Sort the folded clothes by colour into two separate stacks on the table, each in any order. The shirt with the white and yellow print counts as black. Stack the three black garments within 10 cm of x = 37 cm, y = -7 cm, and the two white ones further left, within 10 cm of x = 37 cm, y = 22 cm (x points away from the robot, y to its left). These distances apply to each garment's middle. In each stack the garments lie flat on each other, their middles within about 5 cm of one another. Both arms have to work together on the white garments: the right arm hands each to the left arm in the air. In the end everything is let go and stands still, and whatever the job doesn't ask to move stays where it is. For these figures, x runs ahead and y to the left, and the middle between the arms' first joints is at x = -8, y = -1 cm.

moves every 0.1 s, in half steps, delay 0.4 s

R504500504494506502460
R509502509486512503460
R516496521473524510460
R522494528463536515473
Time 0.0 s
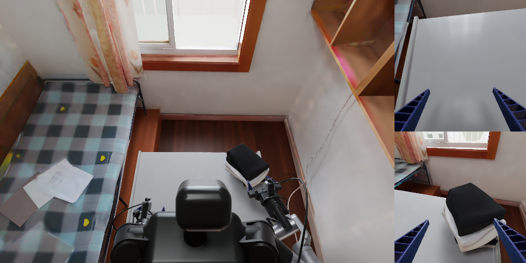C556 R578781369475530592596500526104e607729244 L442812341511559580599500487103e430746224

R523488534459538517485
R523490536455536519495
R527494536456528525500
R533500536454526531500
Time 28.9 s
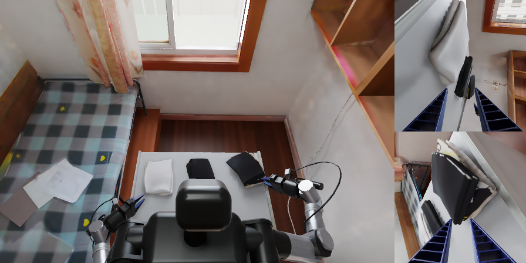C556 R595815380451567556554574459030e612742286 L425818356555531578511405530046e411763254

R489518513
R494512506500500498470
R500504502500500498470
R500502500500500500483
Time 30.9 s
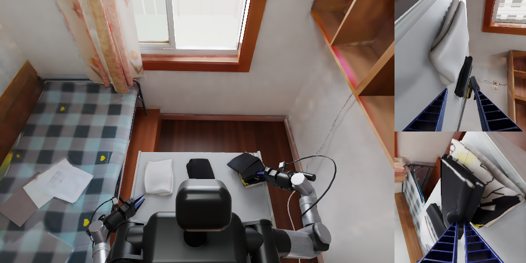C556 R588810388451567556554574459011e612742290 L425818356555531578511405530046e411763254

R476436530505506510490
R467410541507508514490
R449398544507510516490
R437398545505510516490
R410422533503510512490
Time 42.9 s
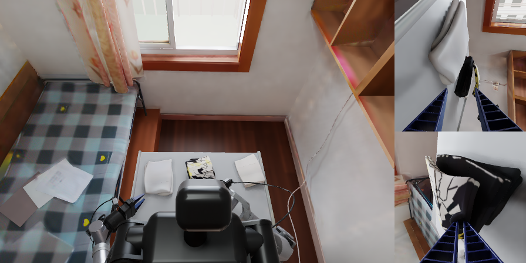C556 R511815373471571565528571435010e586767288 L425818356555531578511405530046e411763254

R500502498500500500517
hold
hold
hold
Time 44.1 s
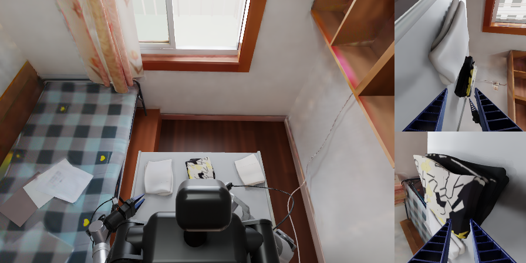C556 R511819372472571565529571435030e586767285 L425818356555531578511405530046e411763254

R538466475492496499500
R566470477484492497500
R604482502482486495500
R621498515478482498500
R642508528484484495500
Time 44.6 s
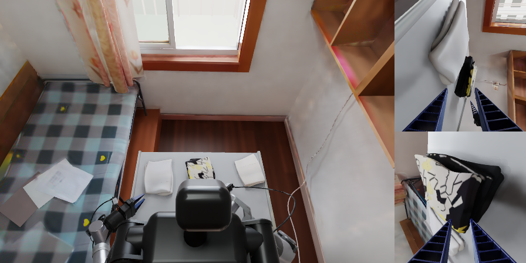C556 R513816368471573562529569434030e589764284 L425818356555531578511405530046e411763254

R642510526488486497500e565400513
R642512522494490498500e546418495
R642512522500496500500
R642516516506500500500
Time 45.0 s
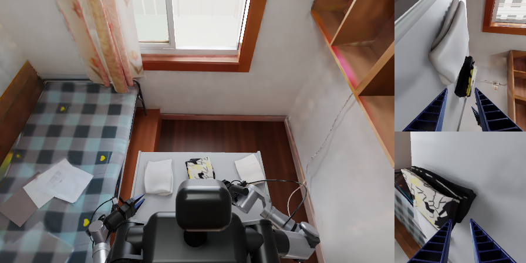C556 R533815366465582546538557427030e607748289 L425818356555531578511405530046e411763254

R644516517512502501500
R644518515516504501500
R646516517520508501500
R625516511518508501500
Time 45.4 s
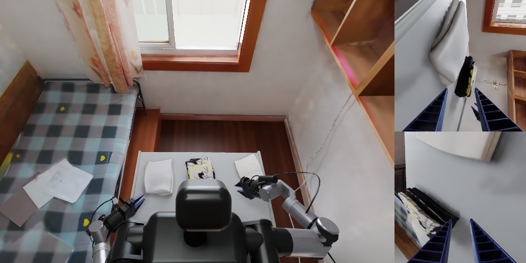C556 R560817369461583540544555429030e617732289 L425818356555531578511405530046e411763254

R609512510518508501500
R575506511514506501500
R551504506508504501500
R522500504
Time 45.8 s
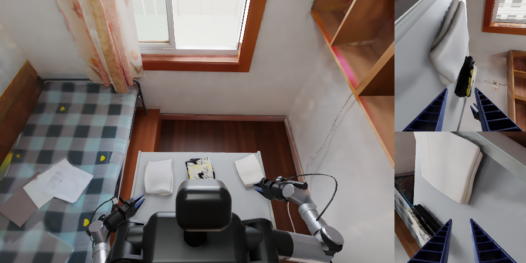C556 R587820372460577550542564436030e617732282 L425818356555531578511405530046e411763254

R509496507
R500496506
R500496506
R500496504
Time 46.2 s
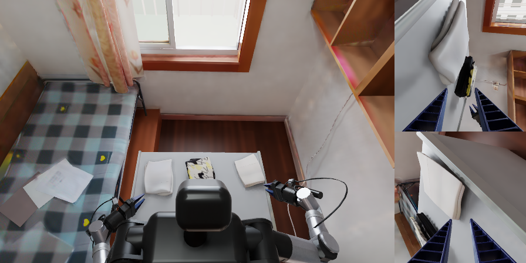C556 R601822372461572557540569440030e614738280 L425818356555531578511405530046e411763254

R498496504
R498498504
hold
hold
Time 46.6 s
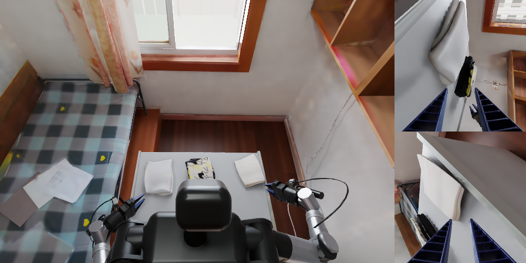C556 R601822373461572557540569440030e614739280 L425818356555531578511405530046e411763254

hold
hold
R493510511
R486520523
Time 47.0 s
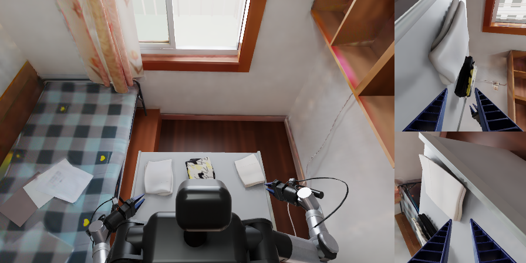C556 R601822373461572558540570441030e614739281 L425818356555531578511405530046e411763254

R477530536
R473538542
R477532536
R484526525
R489520519
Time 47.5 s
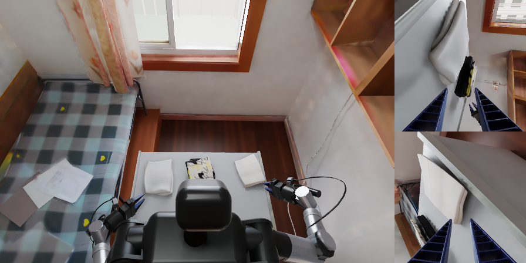C556 R598825377461572558540570441030e612742284 L425818356555531578511405530046e411763254

R489518515
R495510510500500498469
R498504502500500500469
R500500500500500500482
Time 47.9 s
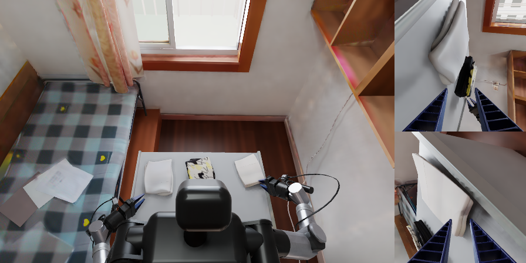C556 R595831383461572558540570441030e609746290 L425818356555531578511405530046e411763254

R500500500500500500482
R500500500500500500483
R500486502
R498472502
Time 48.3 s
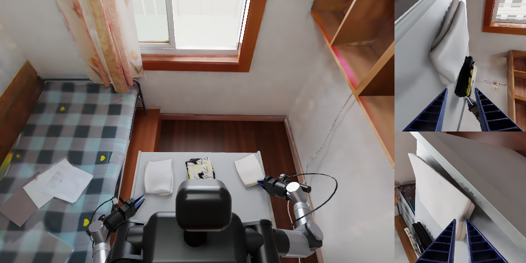C556 R594833384461572558540570441018e607748292 L425818356555531578511405530046e411763254

R500452504
R498440504
R500450504
R498470502
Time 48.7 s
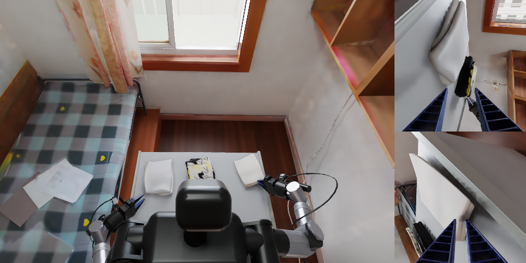C556 R593831385461572558540570440016e608746291 L425818356555531578511405530046e411763254

R500488500
R502494500
hold
hold
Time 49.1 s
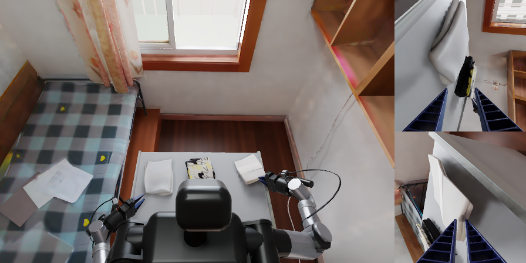C556 R593821385461572558540570441015e612741289 L425818356555531578511405530046e411763254

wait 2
R496484506500500502490
R493468511502500504490
R482428523507500510490
R474402530507500514490
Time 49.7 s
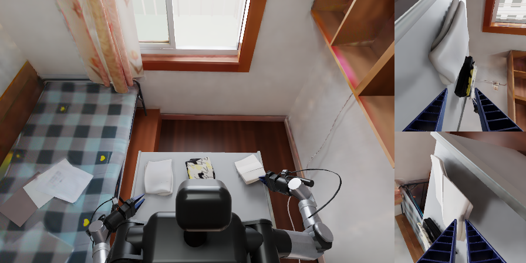C556 R593820385461572558540570441015e613740289 L425818356555531578511405530046e411763254

R469384536509498515490
R465382537509498515490
R447388536507500514490
R428396535507500512490
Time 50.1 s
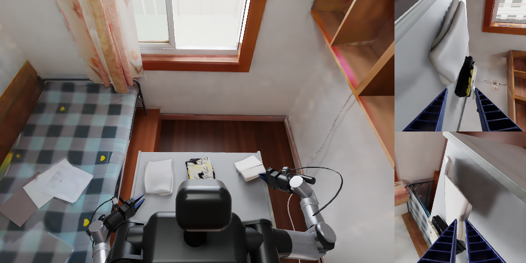C556 R591810388458569559537573442014e615737289 L425818356555531578511405530046e411763254

R402422527503498508490
R385444519
R368472506496496500490
R364488502496496500490
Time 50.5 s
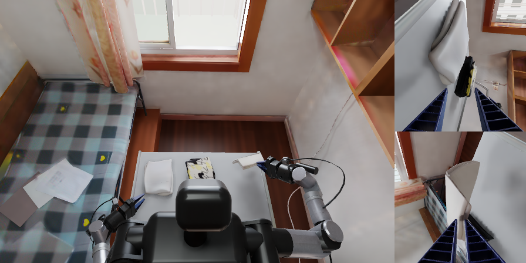C556 R582788396452561563528579445013e617729290 L425818356555531578511405530046e411763254

R363496498496498498490 L509490507500500500540
R363496498496498498490 L515480517500498502540
R359494498496498498490e461552565 L535458534500498504529
R360494500496500496490 L549440544500496504510
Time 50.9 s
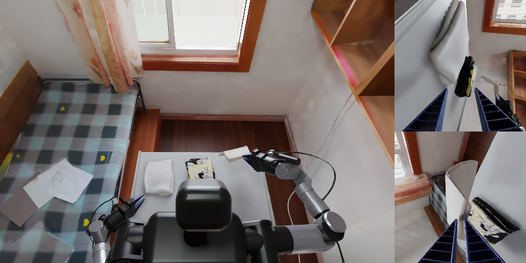C556 R560778399451561562525578443013e618723296 L425818356555531578511405530046e411763253

R364492502500502496490 L562422556
R364490502500502498490 L564418557502498504500
R363494498500504498490 L567414561504498506500
R366494502502504496490 L571412561506498504500
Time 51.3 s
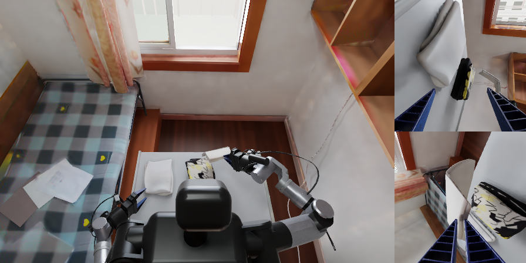C556 R534779399453565560526575439013e612728309 L429813361552533579511406532086e411762252

R365496498502506496490 L569414559506496504500
R370496502502508496490e367542552 L568416557508496503500
R390498500502506496490e384532535 L560426550508496501500e531538538
R412498500502506498490 L549440540506494502500
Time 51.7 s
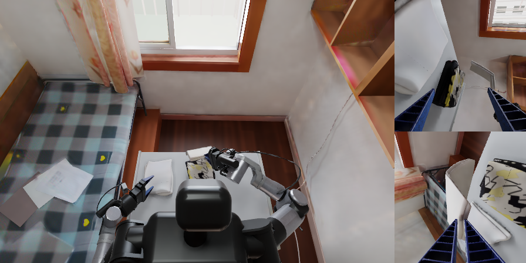C556 R507779400458567561525574437013e595741323 L441798373548534581513406532087e406760253

R438498503 L530458530504494502500
R450500500502502498490 L522466520
R478500502 L509482511
R490498499 L502492504
